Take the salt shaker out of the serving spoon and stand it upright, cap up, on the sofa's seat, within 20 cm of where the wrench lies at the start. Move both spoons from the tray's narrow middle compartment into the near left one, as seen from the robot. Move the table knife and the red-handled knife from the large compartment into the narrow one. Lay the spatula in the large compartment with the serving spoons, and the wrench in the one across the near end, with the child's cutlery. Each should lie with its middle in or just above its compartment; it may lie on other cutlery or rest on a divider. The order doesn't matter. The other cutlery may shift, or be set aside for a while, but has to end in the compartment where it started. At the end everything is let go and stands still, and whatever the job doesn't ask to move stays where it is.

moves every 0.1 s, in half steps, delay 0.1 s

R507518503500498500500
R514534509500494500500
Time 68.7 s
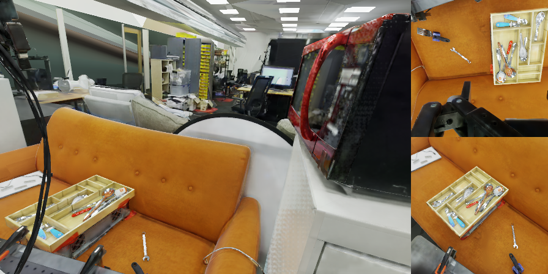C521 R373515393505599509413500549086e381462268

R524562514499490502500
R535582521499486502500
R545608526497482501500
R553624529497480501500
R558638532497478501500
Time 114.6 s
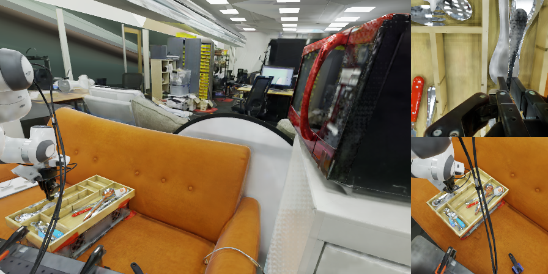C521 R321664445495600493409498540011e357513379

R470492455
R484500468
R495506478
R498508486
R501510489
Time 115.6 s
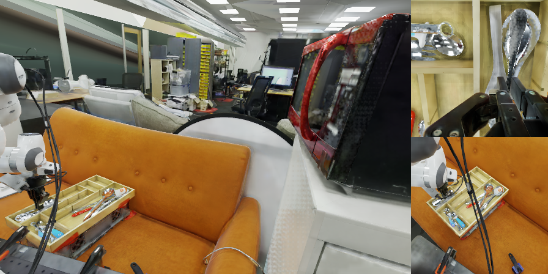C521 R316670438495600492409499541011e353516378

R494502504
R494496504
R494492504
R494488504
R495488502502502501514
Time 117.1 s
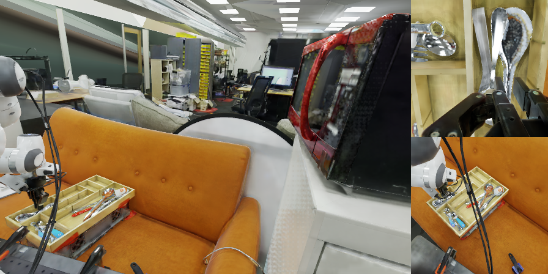C521 R315671439494600493409498542017e353517378

R507498494
R506498496
R503500499
R502500501
hold
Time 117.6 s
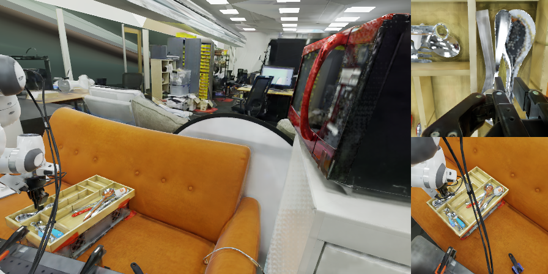C521 R316670439495600493409498542017e354515377

hold
R501474503
R503446504
R526432515500502500500
R552428522500504500500
R577450529500508500500
R591474532500508500500
R592494530500508500500
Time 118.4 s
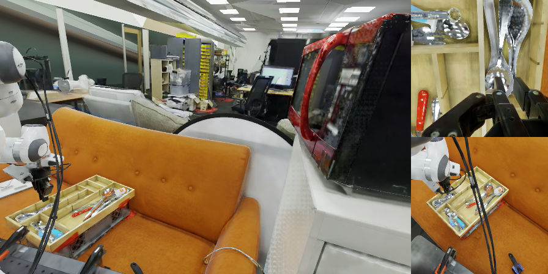C521 R324660444496600494411499546017e357508377

R589506531500506500500
R584508533502506501500
R576508536
R577508538502504501500
R578510541504504502500
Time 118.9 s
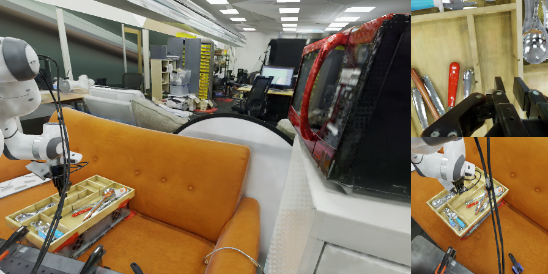C521 R342660450497600494415500552017e365507380

R575510542504504502500
R571514542503504504500
R561518540503504504500
R550520539503504504500
R538522536
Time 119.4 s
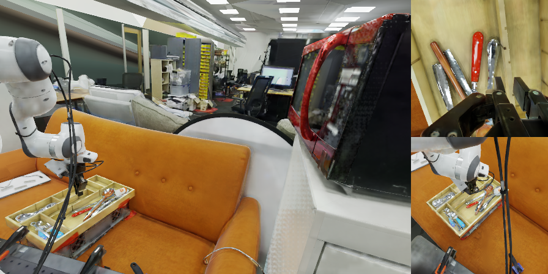C521 R357660455497600495418500557017e371507383

R523524531
R512532526
R507536523
R505538522
R505540522502496501500
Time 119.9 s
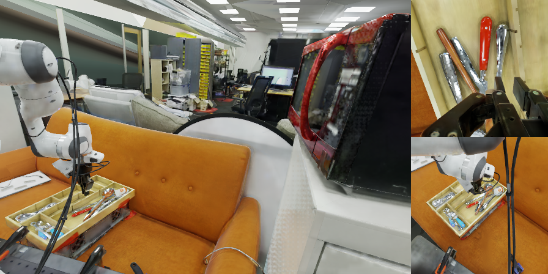C521 R361661457497600495419500558017e373508384

R507540523
R507538523
R505536522
R503530521
R500526520
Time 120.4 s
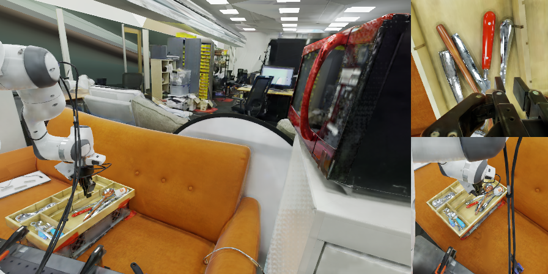C521 R362664457498600495419501559017e374512385

R500522520
R499520517
R498518514
R498514510
R496508505
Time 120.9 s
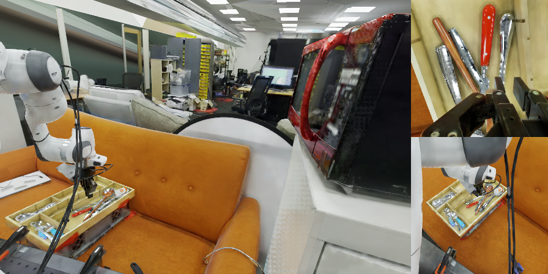C521 R363667459497600496418500557017e374514386

R495502502
R494498499
R496496498
R497496496
R499496497
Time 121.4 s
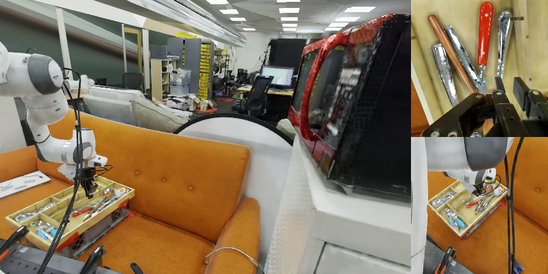C521 R362668460497600496418500557017e374516386

R502496496
R502496496
R502496496
R502496496
R499496497
R499518497
R496534498
R498538499
R497546501
R498548508
R499540513
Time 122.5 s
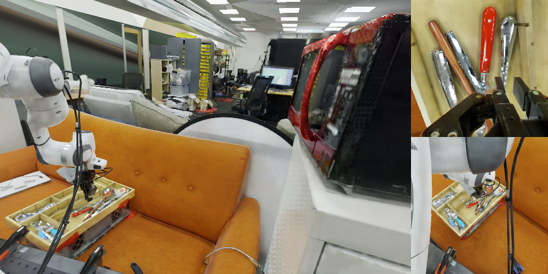C521 R362672458497600494418501557017e374518386

R498540514
R498536514
R498534514
R499532513
R499532513
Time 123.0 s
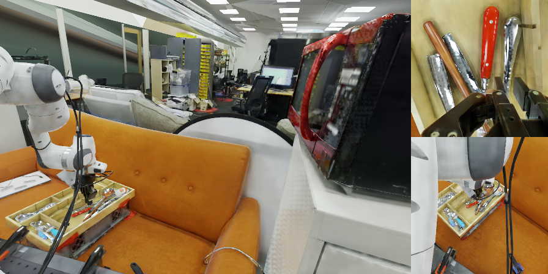C521 R362676458497600494418501557017e374522387

R499532511
R499532511
R499528513
R499522513
R499518513
